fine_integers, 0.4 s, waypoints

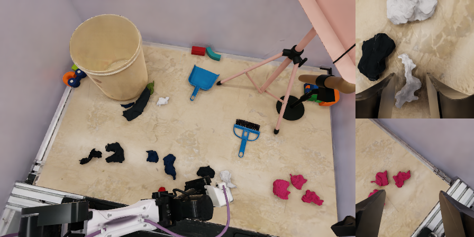R 118 -438 242, 58 -68 -46, -76 -65 0, 73. L 155 -84 21, 43 -59 -68, -86 -50 -10, 41. Camera 147 10 755, 32 6 -94, 19 -98 0
11773,-43760,24170,21444,-9983,13090,7272,15494,-8353,2104,22446,-13589,10507,4058

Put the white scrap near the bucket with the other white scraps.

11772,-43761,24170,21443,-9984,13089,7346,15130,-9219,2686,22096,-13374,10517,4304
